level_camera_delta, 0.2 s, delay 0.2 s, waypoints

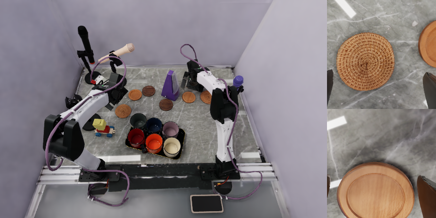R 204 812 644, 12 88 46, 96 3 -29, 88. L -253 726 496, -38 77 52, 61 -22 76, 89. Camera 858, 2 86 51, 100 -2 0

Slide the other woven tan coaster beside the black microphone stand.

R500491501502500501501 L468547503476460496500
